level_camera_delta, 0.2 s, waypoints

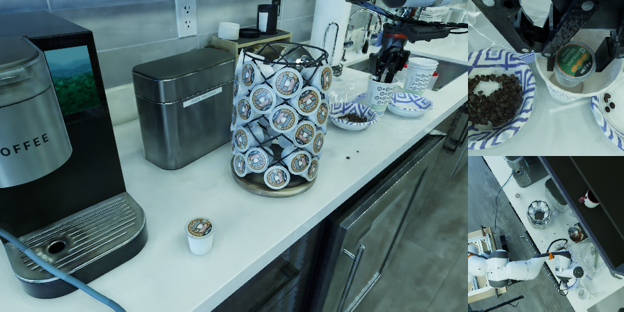R 454 325 922, -1 100 -1, 89 1 45, 50. Camera 426, 1 54 84, 100 -2 0

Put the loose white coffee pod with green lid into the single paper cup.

R501498499500500499498
